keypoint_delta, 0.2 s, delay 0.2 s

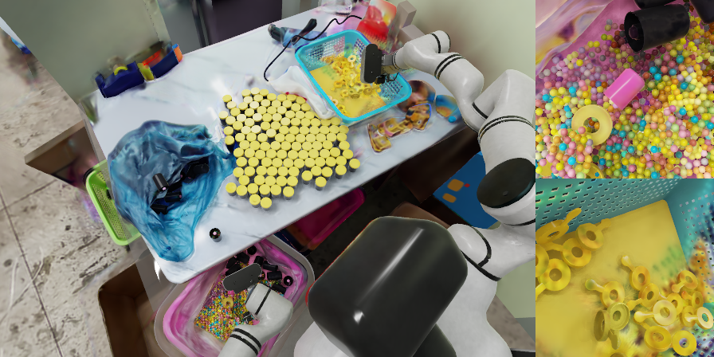R 350 715 753, -2 79 61, -1 -61 79, 26. L -30 956 43, -8 100 0, 89 7 45, 33. Camera 838, 0 89 45, 100 0 0

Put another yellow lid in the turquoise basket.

R488486484500502495503510490 L501465499490499495510501505
